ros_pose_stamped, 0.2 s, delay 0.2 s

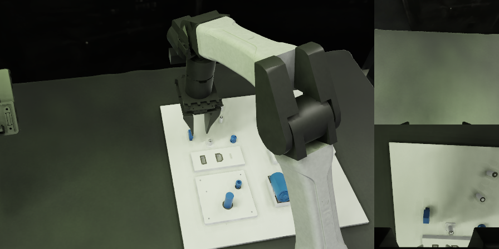R 380 -125 68, 6 2 -100, 1 -100 -2, 30. L 332 253 215, 70 1 -72, 1 -100 0, 73. Camera -107 12 714, 61 -14 -78, -20 -98 2
right_pose: {position: {x: 0.3796, y: -0.1247, z: 0.0679}, orientation: {x: -0.999, y: -0.005, z: -0.032, w: 0.008}}
right_gripper: {position: 0.0302}
left_pose: {position: {x: 0.3319, y: 0.2531, z: 0.2151}, orientation: {x: -0.926, y: -0.006, z: -0.377, w: 0.004}}
left_gripper: {position: 0.0730}

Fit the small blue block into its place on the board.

right_pose: {position: {x: 0.3991, y: -0.1122, z: 0.0668}, orientation: {x: -1.000, y: 0.008, z: -0.024, w: 0.013}}
right_gripper: {position: 0.0298}
left_pose: {position: {x: 0.3318, y: 0.2531, z: 0.2148}, orientation: {x: -0.926, y: -0.006, z: -0.377, w: 0.004}}
